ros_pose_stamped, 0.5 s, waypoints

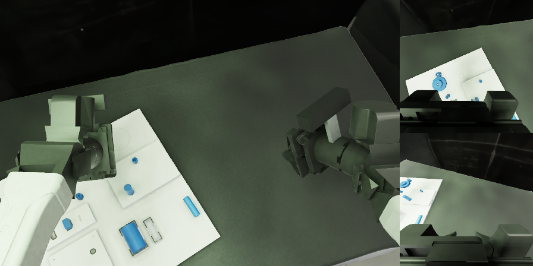R 331 -268 134, 72 27 -64, 35 -94 0, 48. L 411 127 115, 46 -4 -89, -16 -99 -4, 35. Camera 140 -7 754, 41 -12 -90, -29 -96 0
right_pose: {position: {x: 0.3313, y: -0.2679, z: 0.1337}, orientation: {x: -0.891, y: -0.159, z: -0.417, w: 0.077}}
right_gripper: {position: 0.0478}
left_pose: {position: {x: 0.4106, y: 0.1269, z: 0.1154}, orientation: {x: -0.967, y: 0.083, z: -0.240, w: 0.003}}
left_gripper: {position: 0.0355}

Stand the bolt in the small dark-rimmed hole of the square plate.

right_pose: {position: {x: 0.3307, y: -0.2676, z: 0.1330}, orientation: {x: -0.892, y: -0.158, z: -0.417, w: 0.077}}
right_gripper: {position: 0.0475}
left_pose: {position: {x: 0.4336, y: 0.0782, z: 0.0814}, orientation: {x: -0.967, y: 0.170, z: -0.188, w: -0.031}}
left_gripper: {position: 0.0352}
